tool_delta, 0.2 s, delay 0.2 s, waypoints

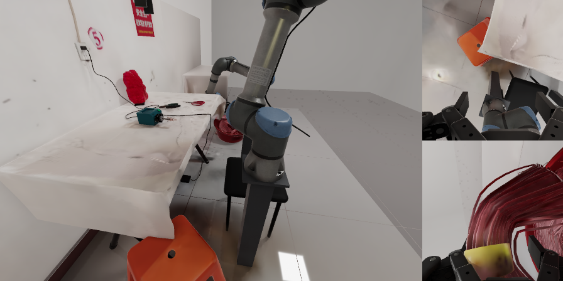R 240 716 1944, 88 40 26, -42 91 2, 72. L -141 -56 449, 0 100 0, -15 0 99, 86. Camera 1159, 0 52 86, 100 0 0

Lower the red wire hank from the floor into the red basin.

R493516522493493497501 L500501501500500500501
